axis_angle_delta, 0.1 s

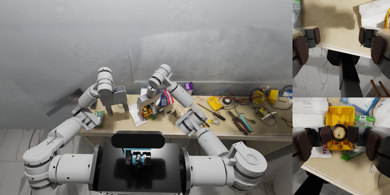R 500 3 56, 17 13 -98, 47 -88 -4, 31. L 433 186 129, 0 0 -100, 21 -98 0, 99. Camera -114 -38 1245, 51 3 -86, 2 -100 -2

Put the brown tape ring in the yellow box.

right gripper: 5.6
left gripper: 9.9
